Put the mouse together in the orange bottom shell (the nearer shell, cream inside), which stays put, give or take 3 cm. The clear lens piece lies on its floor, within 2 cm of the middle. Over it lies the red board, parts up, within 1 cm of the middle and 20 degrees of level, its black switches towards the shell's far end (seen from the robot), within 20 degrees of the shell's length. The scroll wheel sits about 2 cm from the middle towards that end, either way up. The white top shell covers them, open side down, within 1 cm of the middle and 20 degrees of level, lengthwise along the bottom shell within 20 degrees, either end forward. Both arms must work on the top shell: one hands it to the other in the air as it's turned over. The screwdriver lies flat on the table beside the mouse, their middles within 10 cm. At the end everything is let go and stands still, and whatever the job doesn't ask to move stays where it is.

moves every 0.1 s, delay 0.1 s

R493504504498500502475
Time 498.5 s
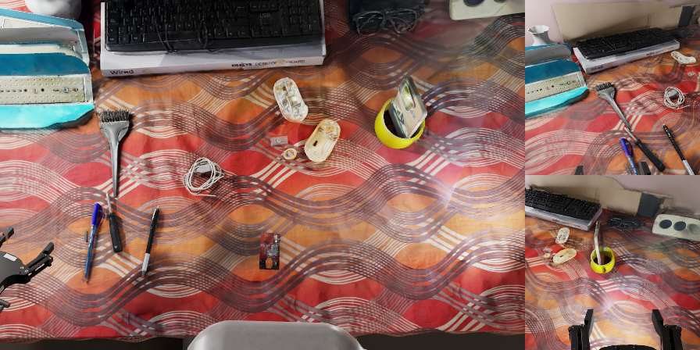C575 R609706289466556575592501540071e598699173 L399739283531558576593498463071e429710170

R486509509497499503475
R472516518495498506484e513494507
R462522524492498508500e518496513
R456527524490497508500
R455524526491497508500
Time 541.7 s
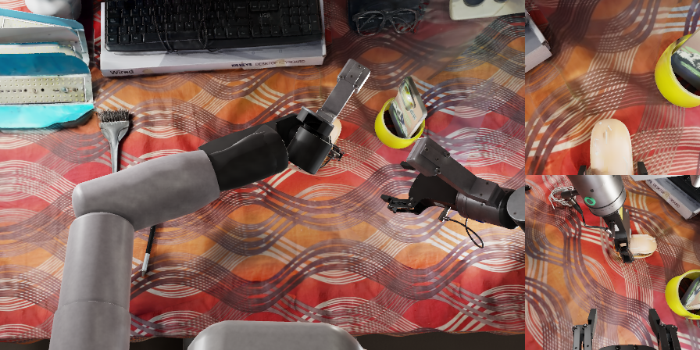C575 R556740309446576535554500584063e631658223 L527769336517595527584500446063e446688285

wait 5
L499493499
L498486499
L490476497500498500467
L482471493500496500467
L468478488500493500478
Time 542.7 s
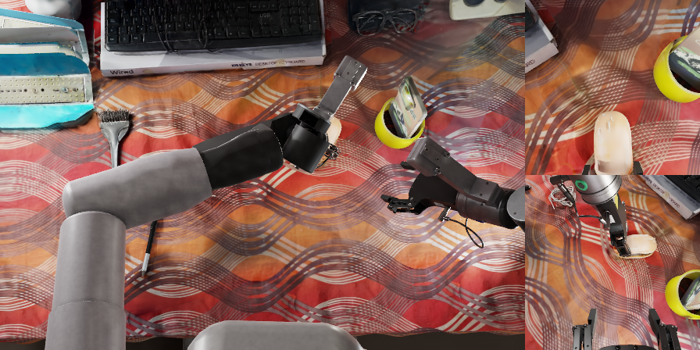C575 R556740309446576535554500584063e631658223 L524762334516595526586499449045e441686285

L459487484500491500495
L450495480499489501500
L447499477498488501500
L445501476497488500500
L445502476497488500500
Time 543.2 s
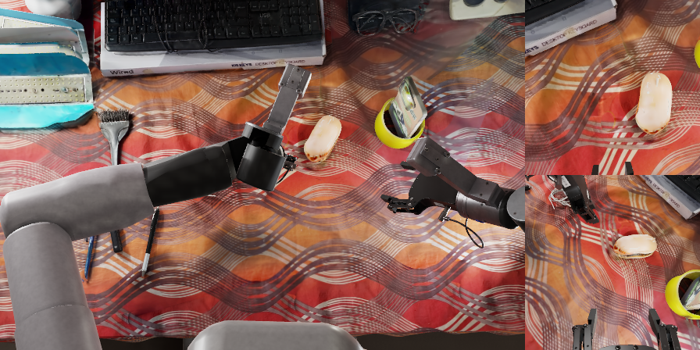C575 R556740309446576535554500584063e631658223 L501758325511596526594499466032e421685279

L445502477498488501500
L445501476498488501500
L445501475498488500500
L444501476498488500500
L445501476498488501500
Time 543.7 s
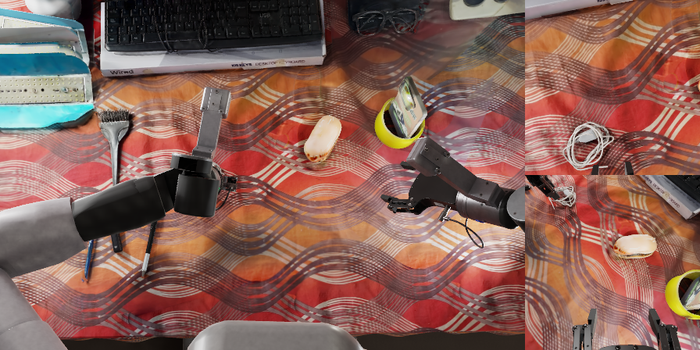C575 R556740309446576535554500584063e631658223 L474758313505597524599498487032e400683264

L445501476497488501500
L445501475497488500500
L444501476498487500500
L444501476498487501500
L445501476498488501500
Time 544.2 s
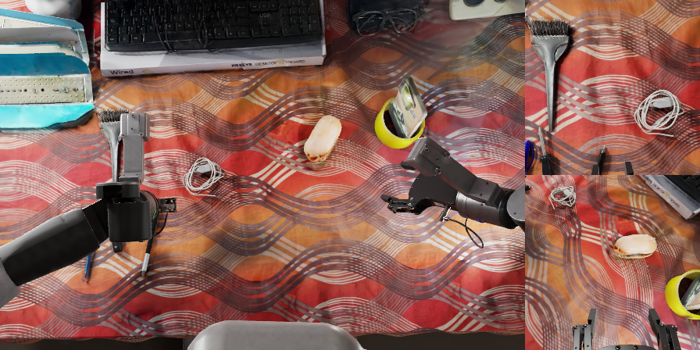C575 R556740309446576535554500584063e631658223 L446759300500598521600498509032e384675244

L452501479498489501500
L458501482498490501500
L473501487498494500500
L482501490499496501500
L493501495
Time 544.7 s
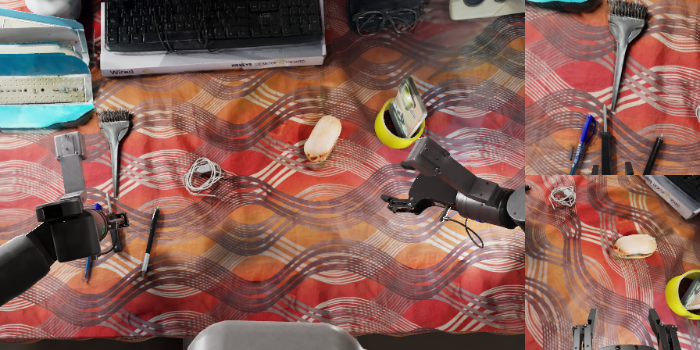C575 R556740309446576535554500584063e631658223 L426759292496598518597500524032e378667227

L498501497
hold
hold
L500508500
L499515502
L499524503499501499500
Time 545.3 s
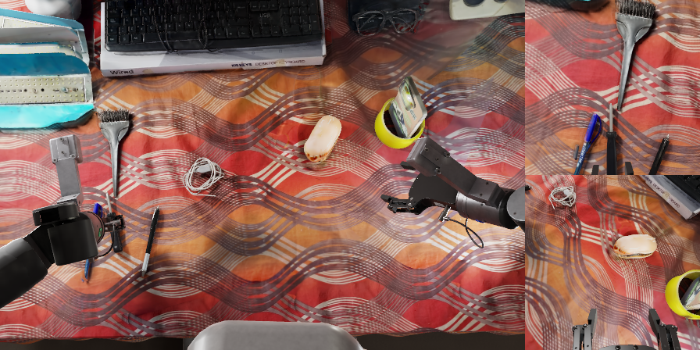C575 R556740309446576535554500584063e631658223 L425761292495598518597500525032e378667226

L499530504
L499527502
L500521501
L500512501
L500507500
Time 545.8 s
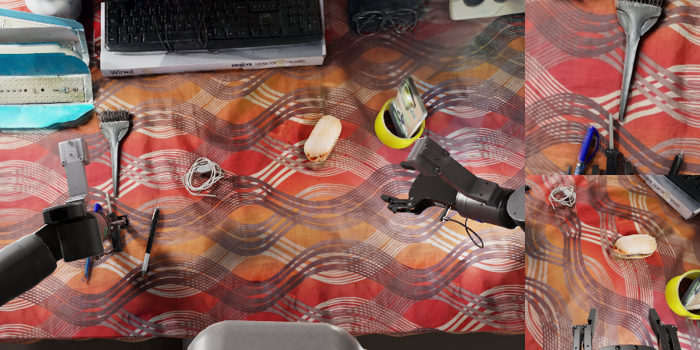C575 R556740309446576535554500584063e631658223 L425772294496598518597499525032e379670231

L500503500499500500469
L500502500499500500469
L500501500500500500481
L500501500500500500486
L500501500500500500486
